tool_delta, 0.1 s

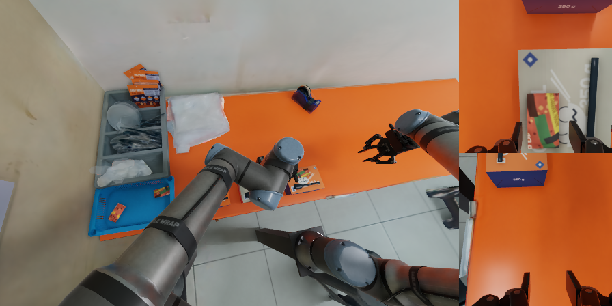R 677 633 274, -34 94 -6, -17 0 98, 41. L 192 681 169, 0 100 0, 19 -1 -98, 52. Camera 777, 8 92 39, 100 -9 0

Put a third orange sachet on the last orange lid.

R500500500500500500499 L496496499500500500499
